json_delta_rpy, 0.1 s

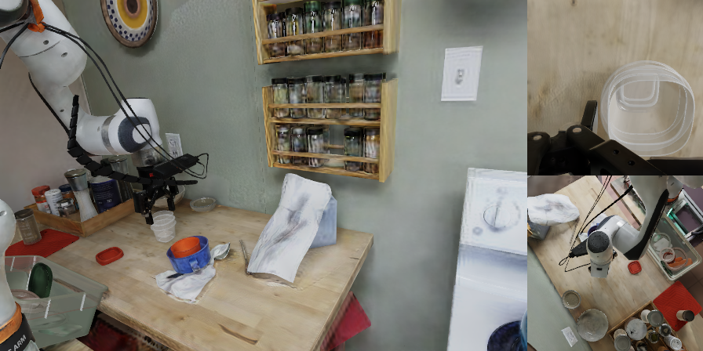R 478 138 77, -1 -1 -100, -100 -9 1, 88. Camera -92 -620 496, 78 53 -33, 53 -84 -9

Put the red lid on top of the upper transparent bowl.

{"arm": {"position": {"x": 0.3, "y": 0.2, "z": 0.2}}}
